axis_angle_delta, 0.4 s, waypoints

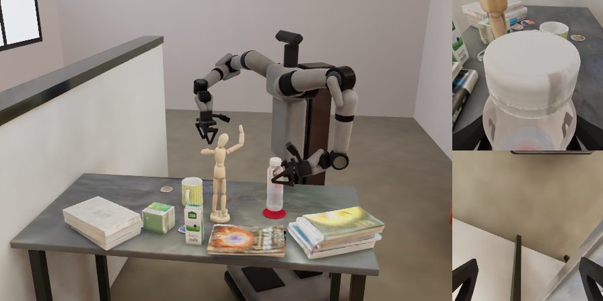R 304 -174 135, 0 3 -100, -1 100 3, 89. L 220 355 147, 90 -33 -29, -35 -94 1, 56. Camera 921 1758 819, -32 -88 -34, -94 35 0

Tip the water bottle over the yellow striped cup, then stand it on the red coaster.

left position: 0.1 0.2 -0.7; rotation: 0.32 -0.88 0.35 1.1; gripper: 1.6
